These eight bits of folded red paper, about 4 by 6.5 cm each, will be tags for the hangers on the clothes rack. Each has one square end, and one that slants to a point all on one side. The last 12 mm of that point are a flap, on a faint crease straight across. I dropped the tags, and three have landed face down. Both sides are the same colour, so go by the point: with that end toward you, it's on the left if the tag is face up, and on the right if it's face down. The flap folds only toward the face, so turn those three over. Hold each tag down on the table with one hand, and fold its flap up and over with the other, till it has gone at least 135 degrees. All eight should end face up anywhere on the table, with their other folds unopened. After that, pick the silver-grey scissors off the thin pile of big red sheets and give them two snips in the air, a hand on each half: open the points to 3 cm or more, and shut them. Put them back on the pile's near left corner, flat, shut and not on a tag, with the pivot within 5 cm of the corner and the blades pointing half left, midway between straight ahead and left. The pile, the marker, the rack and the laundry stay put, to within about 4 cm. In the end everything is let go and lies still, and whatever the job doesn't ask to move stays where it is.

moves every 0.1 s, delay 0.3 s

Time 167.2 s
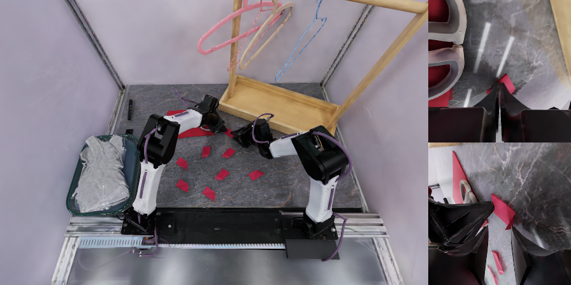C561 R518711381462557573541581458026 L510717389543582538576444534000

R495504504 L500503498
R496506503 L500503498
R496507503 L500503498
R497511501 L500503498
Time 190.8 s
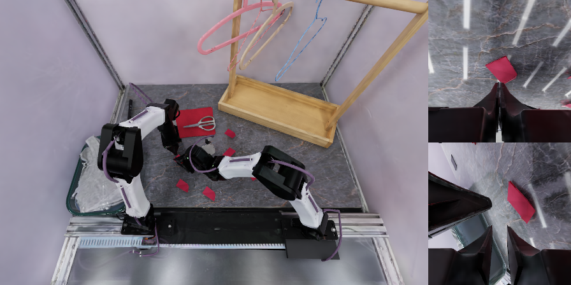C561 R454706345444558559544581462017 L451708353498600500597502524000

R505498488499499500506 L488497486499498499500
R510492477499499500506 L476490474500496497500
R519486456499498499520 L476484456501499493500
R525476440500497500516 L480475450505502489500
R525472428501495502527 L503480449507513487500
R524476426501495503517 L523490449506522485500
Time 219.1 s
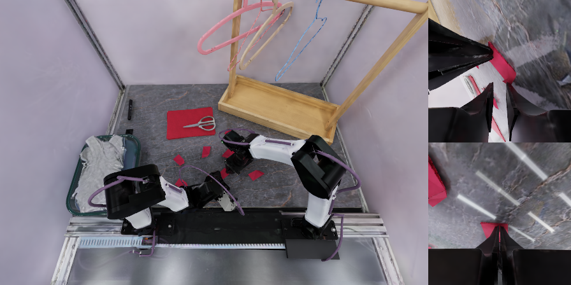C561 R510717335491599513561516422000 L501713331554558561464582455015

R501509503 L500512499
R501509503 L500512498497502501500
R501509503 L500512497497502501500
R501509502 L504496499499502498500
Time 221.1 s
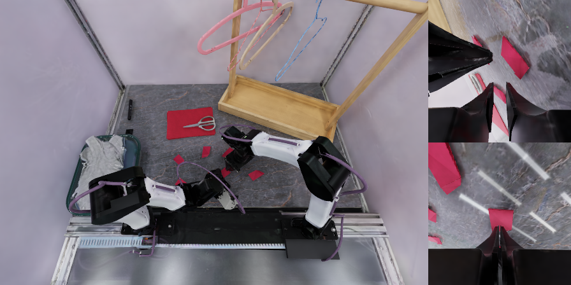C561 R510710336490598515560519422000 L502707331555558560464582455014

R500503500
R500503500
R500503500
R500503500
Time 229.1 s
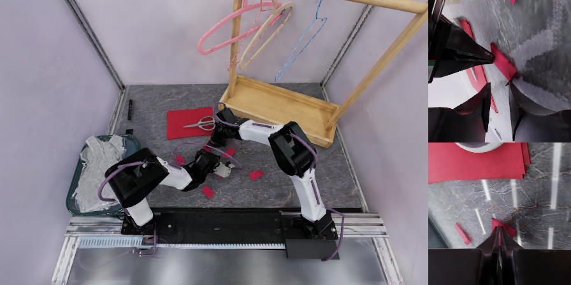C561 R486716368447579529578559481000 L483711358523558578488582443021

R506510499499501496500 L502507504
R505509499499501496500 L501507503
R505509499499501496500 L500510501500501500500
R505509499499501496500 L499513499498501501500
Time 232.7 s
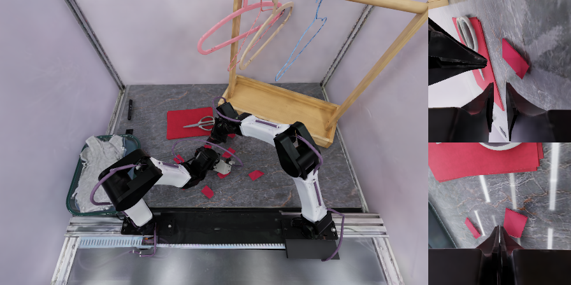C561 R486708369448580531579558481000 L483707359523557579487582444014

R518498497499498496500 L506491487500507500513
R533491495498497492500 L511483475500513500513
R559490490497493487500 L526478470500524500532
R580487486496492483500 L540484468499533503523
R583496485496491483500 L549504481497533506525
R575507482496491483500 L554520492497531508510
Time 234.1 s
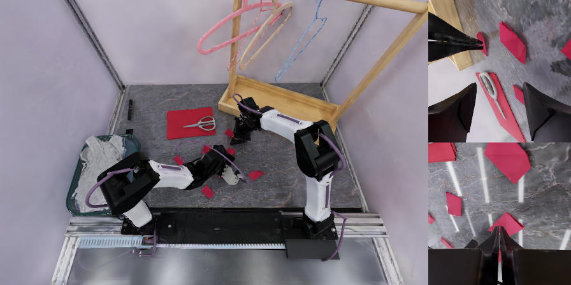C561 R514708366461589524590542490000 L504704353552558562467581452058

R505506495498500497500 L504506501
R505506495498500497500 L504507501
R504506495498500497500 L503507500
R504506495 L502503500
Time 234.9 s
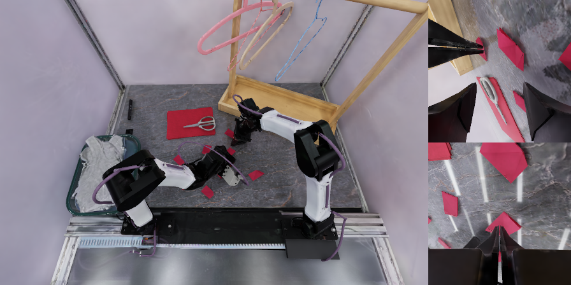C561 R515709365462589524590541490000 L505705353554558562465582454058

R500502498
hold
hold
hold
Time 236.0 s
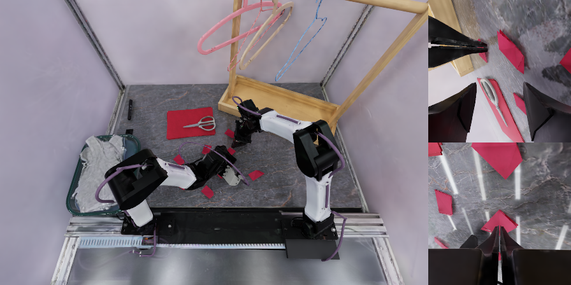C561 R516710364463590522591540489000 L506706354554557562465582455058

R499502505 L504506505
R498501506503500502500 L503506505
R498501506503500502500 L502506504
R498500507503500502500 L500506504
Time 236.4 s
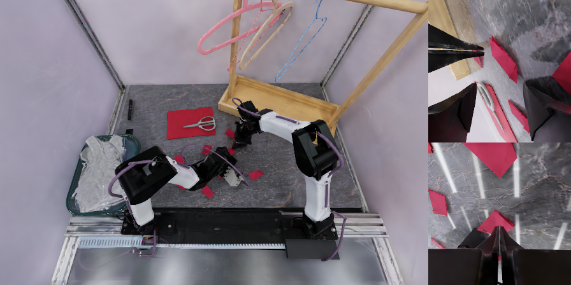C561 R516712363464591520592538489000 L508710355554556562465583455057

R498500507503500502500 L499505503498499502488
R498500507503500502500 L496505502498499502488
R498502506502500502500 L495504501498499502481
R499503505 L494505500498499502489
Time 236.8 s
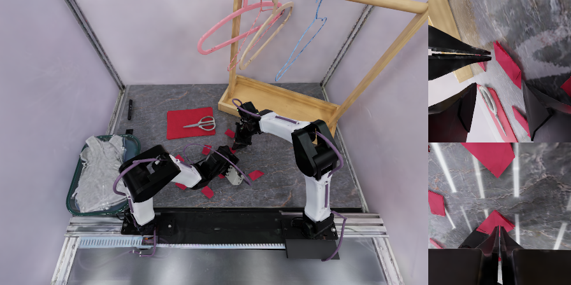C561 R516713363464591520592538489000 L510710356555555562466583456056

R499507505 L494505501498499502486
R499510504 L495504501498499502493
R501513503501501500500 L495504501498499502494
R503515501500501499500 L496503502
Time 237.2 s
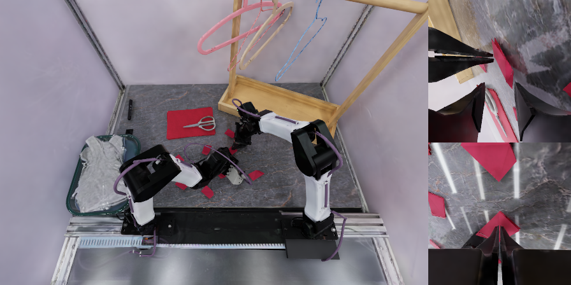C561 R516714363464591521592539490000 L510710356555555562466583456036

R503513501 L497501503
R503511501 L499499503
R503511501
R503511501
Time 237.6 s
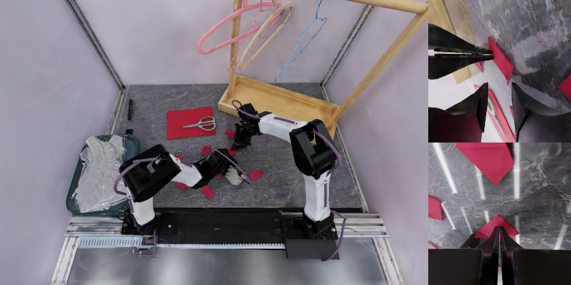C561 R516716363463591521591539490000 L509711357554558561465582455028

R503511501
R503510501
R503510501
R503510501
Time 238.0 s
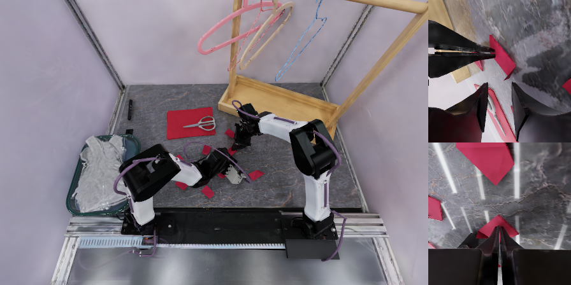C561 R516716363463591521591539490000 L509711357554558562465582454028

R503510501
R503510501
R503510501
R503510501
R503510501
R503510501
R503510501
R503510501 L502501500500500500506
R503510501 L503502501500500500506
R503510501 L502502501500500500496
R503510501 L501503500500500500493
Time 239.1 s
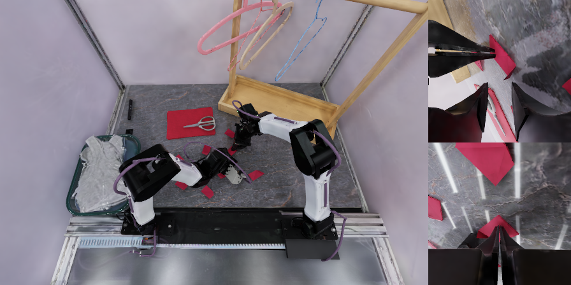C561 R516716363463591520591540490000 L509711357554558562465582454029

R503510501 L501502500499500500491
R503510501 L501502501
R503510501 L502502502500500500495
R503510501 L503503503
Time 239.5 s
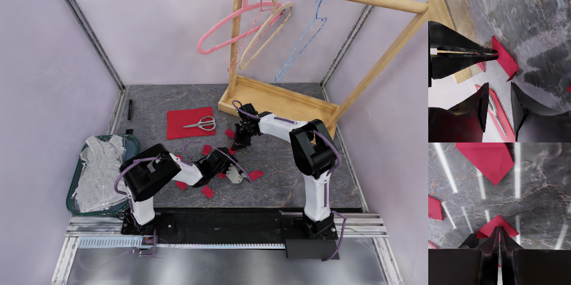C561 R516716363463591520591540490000 L510711358554557562465582455026

R503510501 L502506503499500501494
R503510501 L502507503
R503510501 L502509503499500501495
R503510501 L501510503
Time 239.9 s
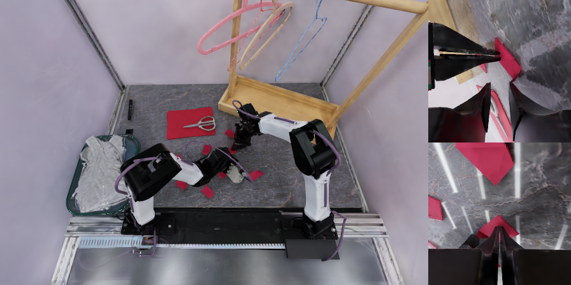C561 R516716363463591520591540490000 L510710358554557562465582455021

R503510501 L501511502
R503510501 L500512502
R503510501 L498514500
R503510501 L497516499498500501500
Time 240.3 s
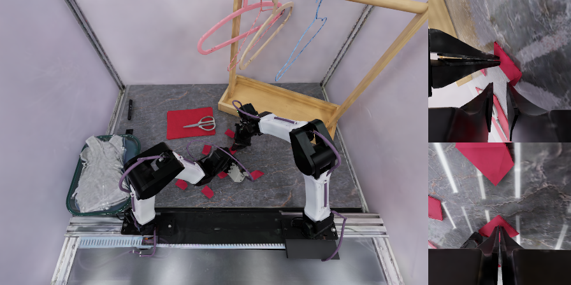C561 R516716363463591520591540490000 L511712359554557562465582455015

R503510501 L497515498
R503510501 L497515498
R503510501 L497514498
R503510501 L497514498
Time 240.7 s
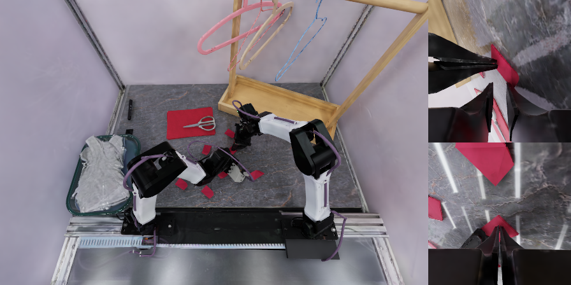C561 R516716363463591520591540490000 L512713360554557562465582455015

R503510500 L500498501501500499500
R503510501 L503482504503500497500
R498494505503500501500 L502477503502500497500
R493478510505500504500 L501472502501500498500
R496475507503500502500 L499476500500500499500
R500472504502500500500 L497483498499500500500
R500472504 L496492498
R500473504 L496497497
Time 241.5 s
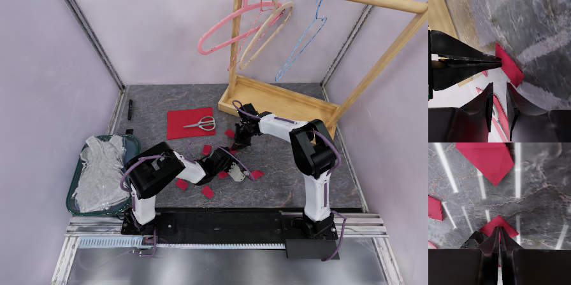C561 R516716363462590520591540490000 L512710360554557562465582455015

R498474505503500501500 L498495499
R497473507504500502500 L499493500
R496473507504500502500 L499492500
R496473507504500502500 L500491501
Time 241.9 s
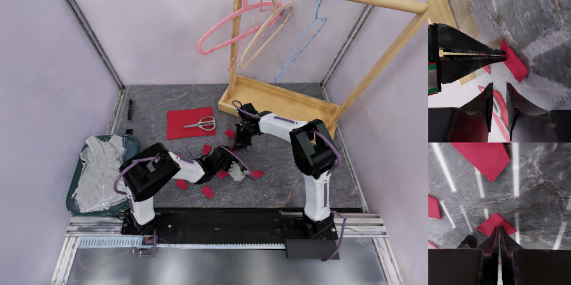C561 R517716362464591519592538489000 L511709359553558561464581454015

R496475507504500502500 L500491501
R497479506504500502500 L500493501
R498487503503500502500 L499497500
R499496501
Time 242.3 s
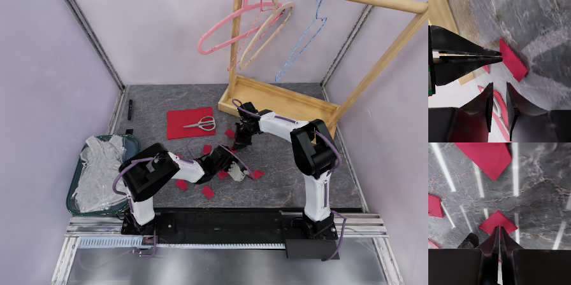C561 R516713363464591519592538489000 L511708359553558561464581454015

R500503499 L499502499
R500505499 L499502499
R500505499 L499502499
R500505499 L499502499
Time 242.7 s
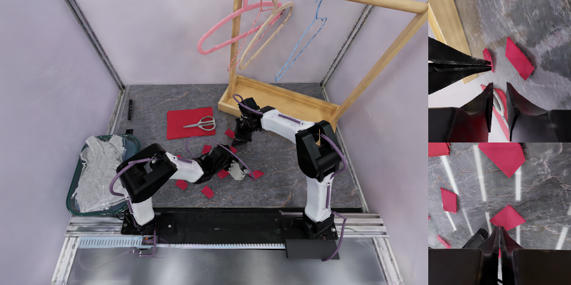C561 R516708365462590523591540490000 L512706360554557562465582454015

R500505499 L499502499
R500505499 L499502499
R500505499 L499502499
R501505499 L499502499
R501505499 L499502499
R514498496498498503514 L505497492492499498485
R528491492497496507509 L512493485485498496485
R546483480495490514522 L526487471471496492492
R558469473495486521512 L540479462462494487500
R558463459496478527528 L549483447451493483500
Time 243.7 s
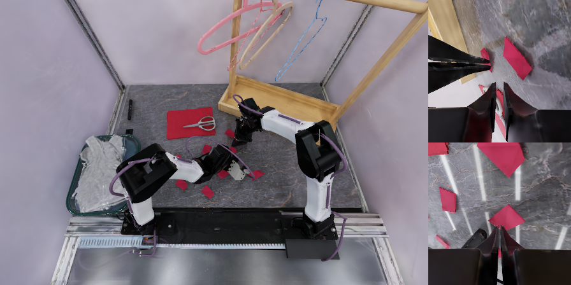C561 R517709363462590521591540491006 L511707359553559560466580451004

R552464446495471531519 L548495435442493484500
R539476433494465532528 L542509430438493486500
R531485427492463533516 L540517429438494487500
R517493430492465529513 L534528436445495491500
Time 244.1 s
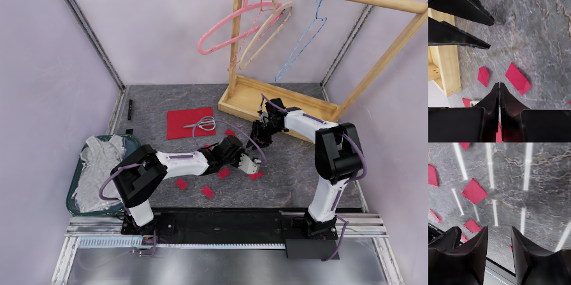C561 R537704358448584514584553495033 L523699352560567544481565427000

R509500438491469526500 L528534443453497494500
R498505453492479519500 L520529459468499497500
R492504466494488514500 L516520473481501497500
R491500478495495510500 L513512484490502497500
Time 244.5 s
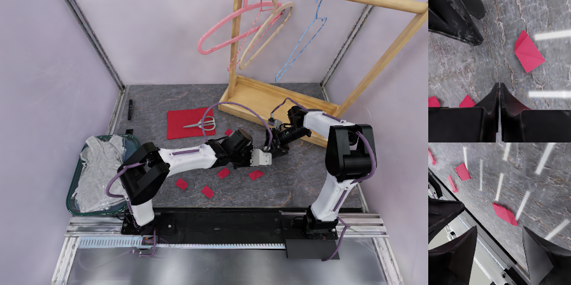C561 R549702343429570492568571517056 L534701337569571513495523403000

R490498486496498508500 L513510490495503497500
R490496491496500507500 L511510491497503498500
R491496492496500506500 L509511492498503499500
R492495493496501506500 L507510492498503500500
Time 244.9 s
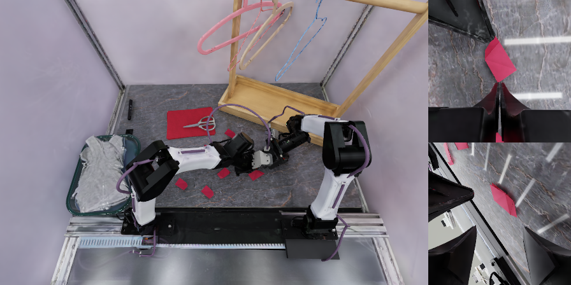C561 R550706334425563479559577523057 L536706330570571501499503400000

R493495494496501506500 L507510492498504500500
R493494493495501505500 L506510491498504500500
R493494494495501505500 L506510492499504500500
R494495494495500504500 L506509493499503500500
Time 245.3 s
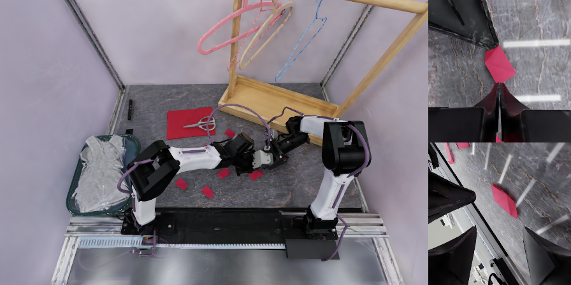C561 R549707334425562479558578524057 L537707330571570501499502400000

R496496494496500503500 L504505495
R498497494496500502500 L503501498
R500497496 L501498501
R501498497 L500499501
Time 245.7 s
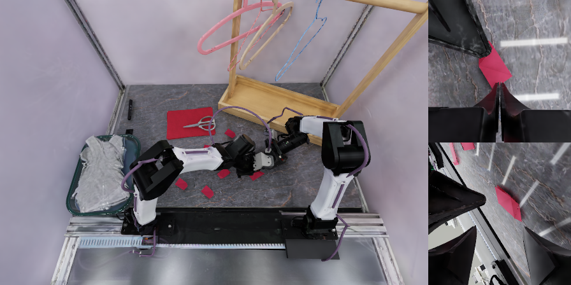C561 R547706334422559479555580523057 L538709328571571498497500400000

L500499501
hold
hold
hold
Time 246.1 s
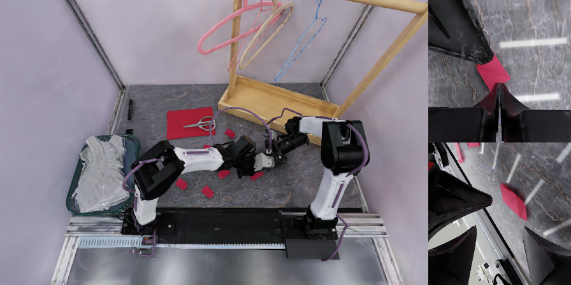C561 R547705332421557477554582521057 L538709328571570498496500400000

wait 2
R501506500 L500501501
R502511499 L501502501
R501517499 L501504501
R500520501 L501505501
R498519503504500499500 L500506501
R496516504505500500500 L500507500
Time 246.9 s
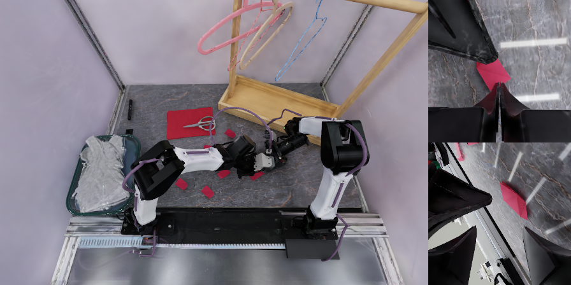C561 R547706331421557475554582519057 L538709328571570498496500400000

R495511504505500499500 L500507500
R493507504504500499500 L499507500
R492507503504500499500 L498508499
R491506502505499499500 L498507499
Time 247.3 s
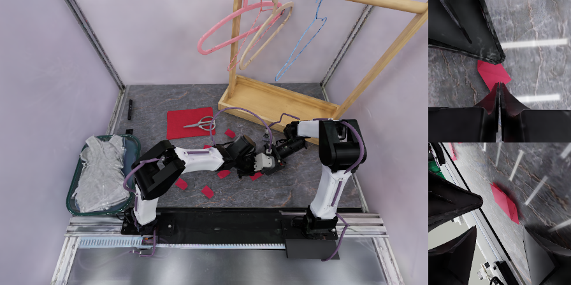C561 R547710330421556475554583518057 L539710328572570498496501400000

R493506502505499499488 L498508499
R494505503505499498488 L497508499
R496504505506499498481 L497510498
R498500506505499498489 L497511498
